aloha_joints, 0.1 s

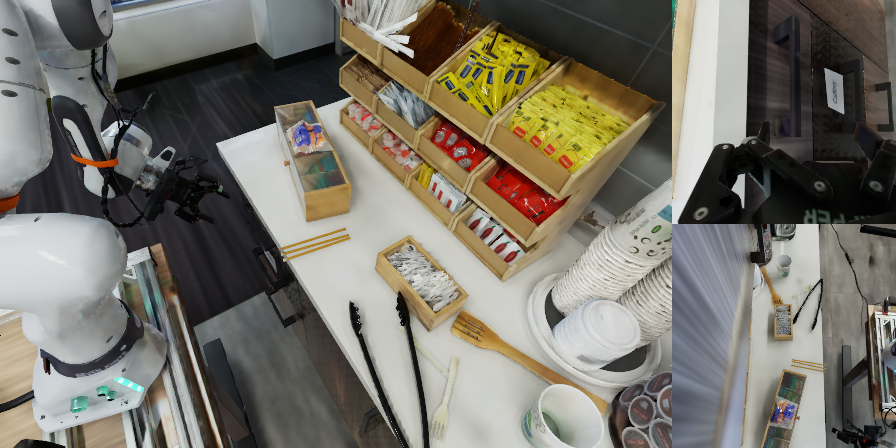R joints 65 43 8 -125 -72 118 56, 267 356 -73, 68 -41 -61, -68 -3 -74, 88. Camera 226 -392 708, 29 55 -78, 88 -47 0
[1.137, 0.756, 0.147, -2.176, -1.258, 2.059, 0.972, 1.00]

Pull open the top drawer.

[1.151, 0.752, 0.136, -2.177, -1.256, 2.033, 0.975, 1.00]
